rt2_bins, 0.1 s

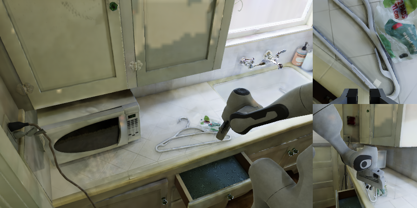R 385 -262 70, 6 7 -100, 28 -96 -6, 13. Camera -38 544 1033, 57 -47 -67, -63 -77 0

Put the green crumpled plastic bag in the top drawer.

0 128 128 128 128 128 128 227
